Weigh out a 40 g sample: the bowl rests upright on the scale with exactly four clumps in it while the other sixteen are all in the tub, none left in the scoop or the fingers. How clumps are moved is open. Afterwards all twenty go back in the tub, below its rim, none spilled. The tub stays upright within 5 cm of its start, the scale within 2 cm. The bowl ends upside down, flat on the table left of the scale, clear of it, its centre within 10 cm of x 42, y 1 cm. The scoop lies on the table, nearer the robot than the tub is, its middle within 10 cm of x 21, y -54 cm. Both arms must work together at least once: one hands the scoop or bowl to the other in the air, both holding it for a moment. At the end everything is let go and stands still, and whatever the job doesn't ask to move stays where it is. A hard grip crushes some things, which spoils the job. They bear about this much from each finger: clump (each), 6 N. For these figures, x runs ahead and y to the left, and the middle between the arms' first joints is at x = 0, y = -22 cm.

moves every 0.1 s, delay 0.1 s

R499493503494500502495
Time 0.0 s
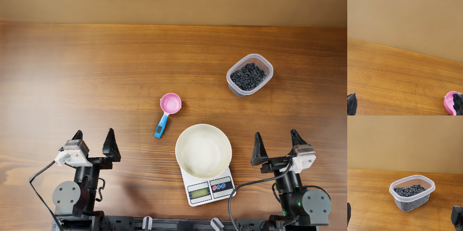C570 R567654296489502599599503511089 L449661302504510599597476499089

R498485506487500505495
R498468514478502509460
R496452519475503513460
R495450531471506515463
R495455540470508515481
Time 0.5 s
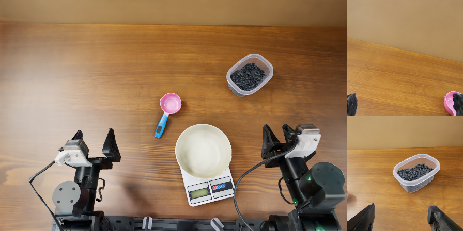C570 R566650300488535593599514507041 L449661302504510599597476499089

R494466551469511514492
R493476557469513513500
R491490562470516511500
R490503565469517509500
R489517563470518506500
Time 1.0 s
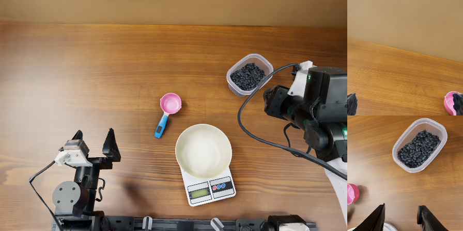C570 R564645321488579561594528482028 L449661302504510599597476499089

R488530562470519504500
R488546553470520501500
R488555547472520498500
R491555535476517496500
R492551528481515495500
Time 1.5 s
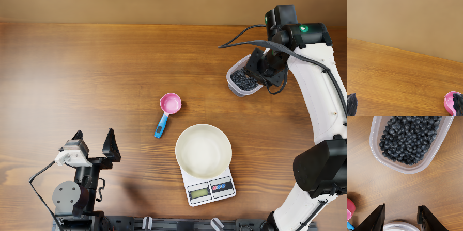C570 R560665342493599515586514451028 L449661302504510599597476499089

R496538518487510496500
R498528513491507496500
R499514508496504497500
R499505507500502497500
R499500505502501498500
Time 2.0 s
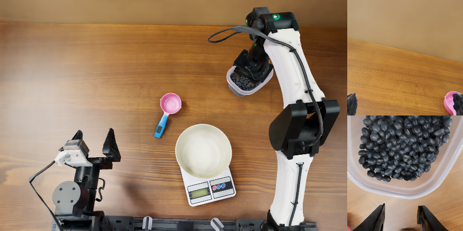C570 R559679347495600495581501441028 L449661302504510599597476499089

R499499505502501498500
R499500503
R499500503
R499500503
R500500503
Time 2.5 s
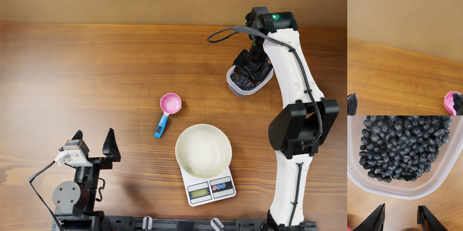C570 R558679348496600496580500440028 L449661302504510599597476499089

R501502502
R501503500
R500503500
hold
hold
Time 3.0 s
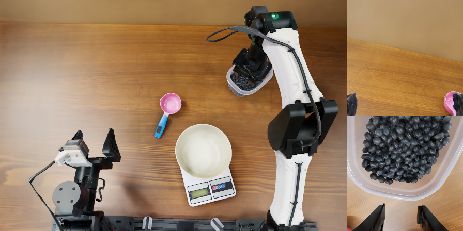C570 R559679348498600497580500440028 L449661302504510599597476499089

hold
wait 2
R505509504500499499500
R510518509
R513529510498499499500
R513536507497499498500
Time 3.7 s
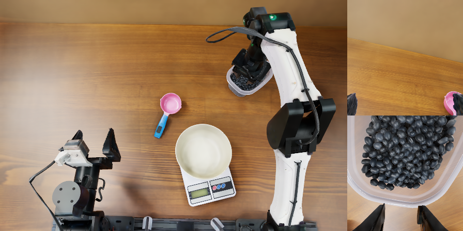C570 R559682350498600497580500440028 L449661302504510599597476499089

R512532504
R512526499
R511517495497499499500
R511510495497499500500
R510505497
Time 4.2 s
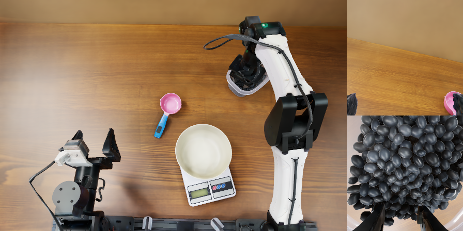C570 R559692351499600496580498441028 L449661302504510599597476499089

R510505497
R509506497
R509506497
R507505497
R504503499
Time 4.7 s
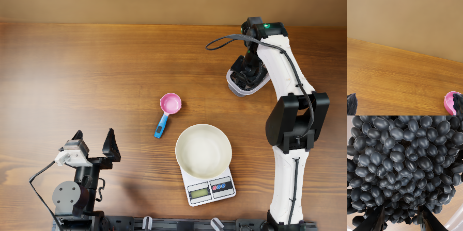C570 R561693351499600494581497441028 L449661302504510599597476499089

R500503499
R499504500
R499506499
R499506499
R499506499
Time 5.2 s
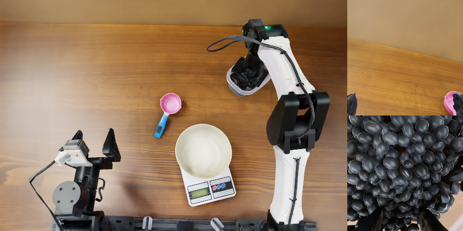C570 R562695351499600494581497441028 L449661302504510599597476499089

R499505499
R499503500
hold
R499500499500501500490
R499500499500501500490
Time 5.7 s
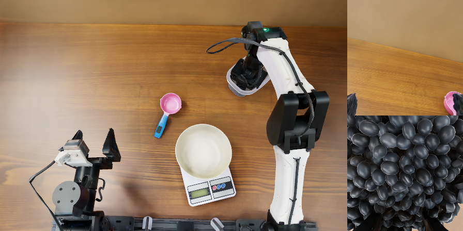C570 R562697351499600494581497441025 L449661302504510599597476499089

R499500499500501500495
R499499500
R499483503504501501500
R498468506508500501500
R498457507511500501500
R498446509513500502500
R498452509512500502500
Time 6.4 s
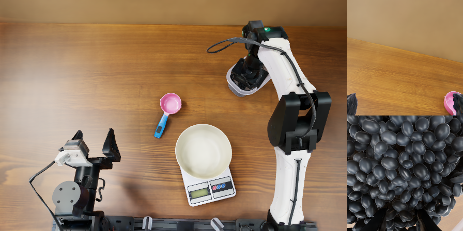C570 R562694351499600496581499441021 L449661302504510599597476499089

R498465507509500501500
R499477504506501501500
R499481504505501501500
R499481504505500501500
R499481504505500501500
R499482504504500501500
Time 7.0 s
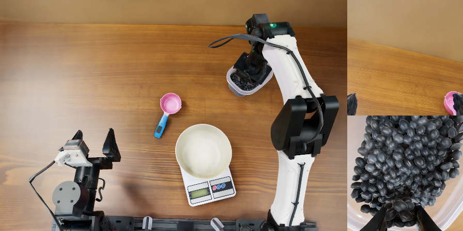C570 R562688352499600502581502441021 L449661302504510599597476499089

R499486503503500501500
R499492502
R499495502
R499496502
R499497502
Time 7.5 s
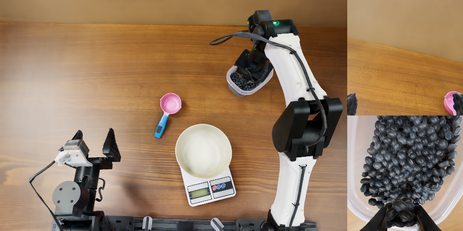C570 R562684353498600505581505441021 L449661302504510599597476499089

hold
hold
hold
hold
hold
hold
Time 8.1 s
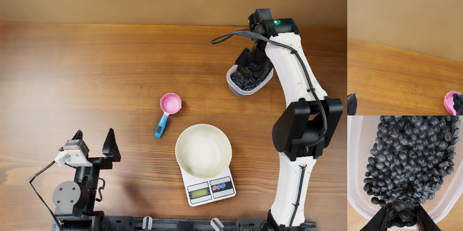C570 R562683353498600506581505442021 L449661302504510599597476499089

R499490498501502500500
R498478496502503501500
R487476478502505503500
R474476462503506504500
R465483443500508505500
R454492434497508505500
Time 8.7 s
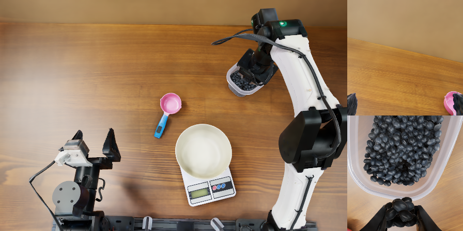C570 R559675345497600509578508438021 L449661302504510599597476499089

R453500430495508505500
R456503429495510505500
R458502430495511505500
R458501430495512505500
R460506433496512505500
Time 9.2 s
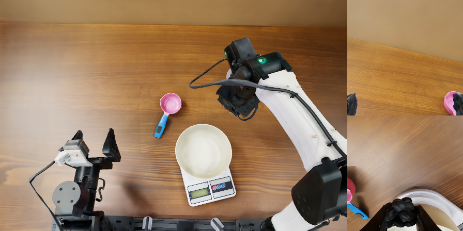C570 R540670319490599508573512433021 L449661302504510599597476499089

R462512434495512505500
R474529450495511503500
R483544464494510501500
R495554478494508499500
R500556483494506498500
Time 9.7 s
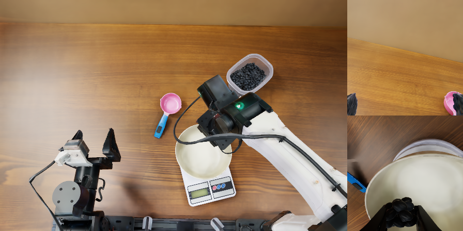C570 R526675301483598510565519427021 L449661302504510599597476499089

R503548487494504497500
R504543486493502496500
R504534487494500496500
R504526487494500496500
R503520488495500496505
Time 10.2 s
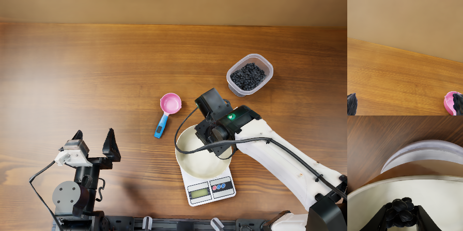C570 R526686300482598510562519424021 L449661302504510599597476499089

R503519489495500496505
R503505489495500497500
R502491489495500497500
R505465497497501500500
R502440511502503504500
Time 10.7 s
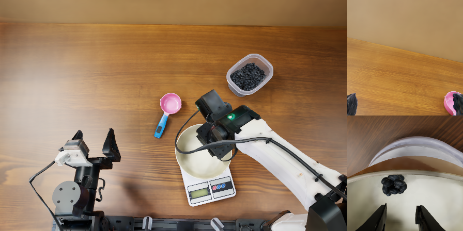C570 R528685296486599504562512423025 L449661302504510599597476499089

R514446539507505509500
R530465560508507511500
R544491568505506509500
R544505568504503508500
R541511568503501508500
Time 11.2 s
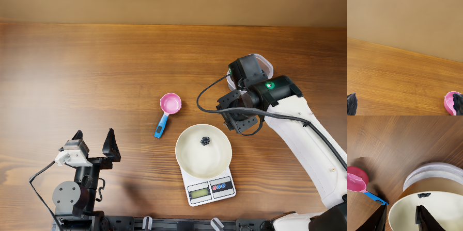C570 R540669315477596514549524416025 L449661302504510599597476499089

R541509569504501509500
R540507570505501510500
R540507569506501510500
R529517557505501509500
R519527545504500508500
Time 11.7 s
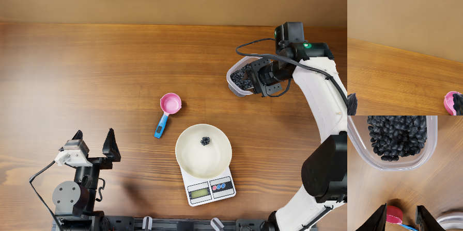C570 R560672343468592523537535414025 L449661302504510599597476499089

R504532526502499506500
R497532514500499505500
R496522504499499503500
R497520497497499502500
R499519494496499501500
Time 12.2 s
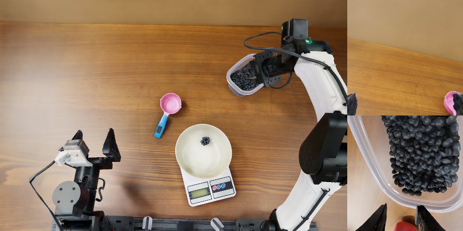C570 R563678354463588530534542416025 L449661302504510599597476499089

R499518495496499501500
R499517495496499501500
R499516495496499501500
R500515496496500501500
R500510498
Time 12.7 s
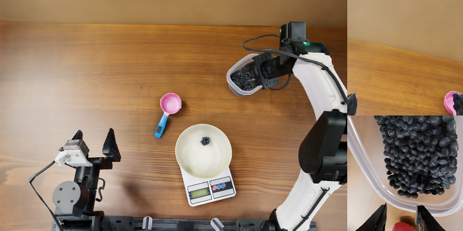C570 R563681353462588527534541415025 L449661302504510599597476499089

R501504499
hold
hold
hold
R497511505502499500500
R492523509503498500500
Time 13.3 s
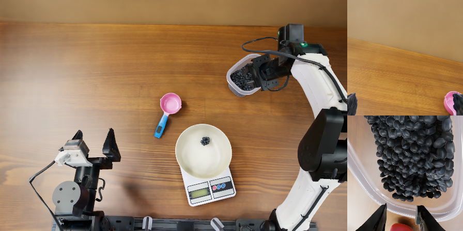C570 R562683353462588527534540415025 L449661302504510599597476499089

R489530507
R487532503
R489519500
R489508499
R491501499
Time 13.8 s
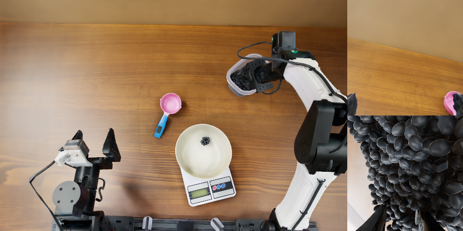C570 R562693356462588528534542416025 L449661302504510599597476499089

R492500500
R492500499
R492500499
R494500500
R496500500
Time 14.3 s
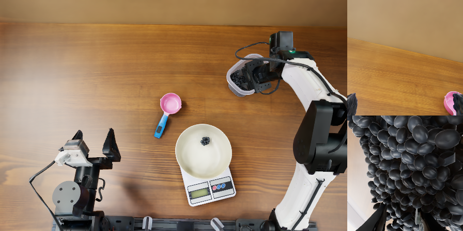C570 R561693356462588528535542416025 L449661302504510599597476499089

R496502500
R495503501
R495505501
R494506501
R494508501
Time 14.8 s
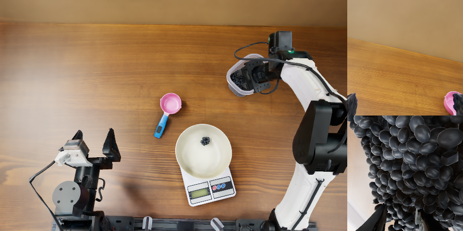C570 R560693356463588529534542416025 L449661302504510599597476499089

R494510501
R494512500
R495514499
R496514498
R497513497497499501500
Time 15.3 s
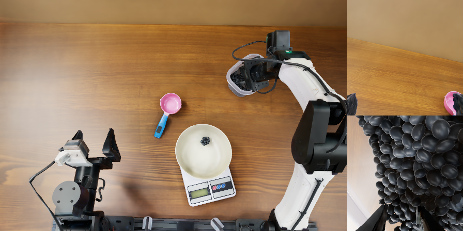C570 R559693358463588531535544417025 L449661302504510599597476499089

R497513496497499501493
R497513496497499501493
R497513496497499501500
R498512496497499501500
R498497498500499501500
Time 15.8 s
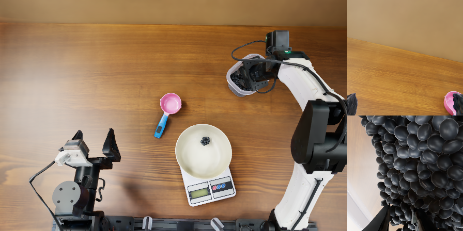C570 R558694358462587531536544418018 L449661302504510599597476499089

R504477501504501500500
R506464503507501500500
R506452504510501500500
R506453505510502500500
R506456506510502499500
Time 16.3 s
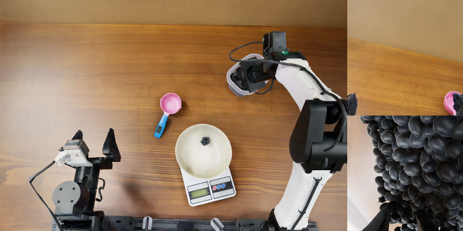C570 R557693358461587530536545418018 L449661302504510599597476499089

R506463505508502499500
R506468505507501499500
R507469505507501499500
R507469505508501499500
R506470506507501499500
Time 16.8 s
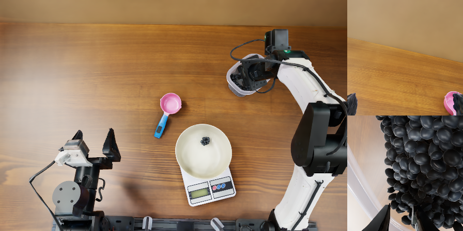C570 R557690358461586532536546419018 L449661302504510599597476499089

R504477504506501499500
R503489503503501499500
R503497502
R502501502
R502500502
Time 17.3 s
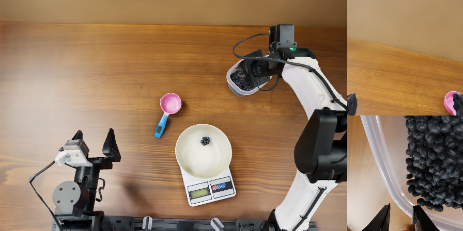C570 R557683359461585537536551422018 L449661302504510599597476499089

R502500502
R502501502
R502500501
R502500501
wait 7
R505506495496500500507
R511512490491501500507
R510520490490501500500
R505526497492500500500
R497532499494499500500
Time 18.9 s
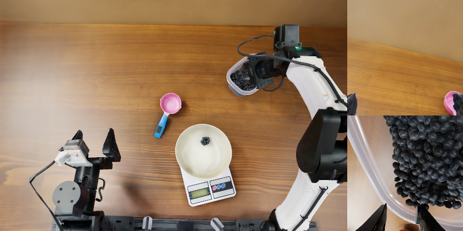C570 R561684357462587533534546418025 L449661302504510599597476499089

R493532500495498500500
R493524500496498500500
R494519497496498500500
R495516497496499500500
R495514497497498500500
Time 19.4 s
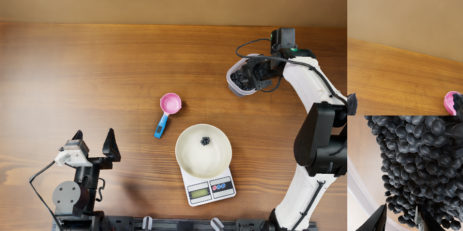C570 R561689357462587531534544417025 L449661302504510599597476499089

R495514497497499500500
R495514497497499500500
R496512497497499500500
R497508497
R496506499
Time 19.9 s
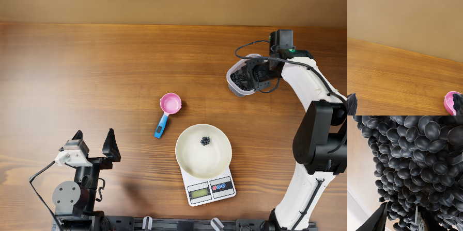C570 R561692357462588529533542416025 L449661302504510599597476499089

R495504500
R495505501
R494507501
R494508501
R493510501
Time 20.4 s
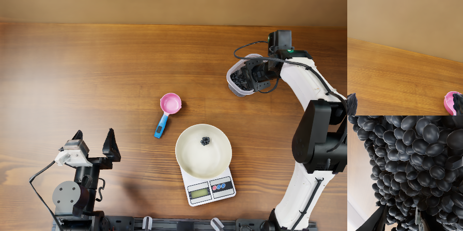C570 R561693357463588529534542416025 L449661302504510599597476499089

R492512501
R492514500
R493513498498499502500
R493513497497499502500
R493513495496499502493
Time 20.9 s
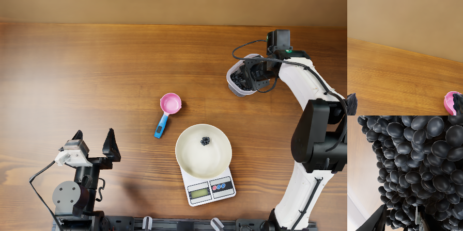C570 R560693359464588531535544417025 L449661302504510599597476499089

R494513495496499502493
R493513496496499502500
R494513496496499502500
R494497497500499502500
R494482499503499502500
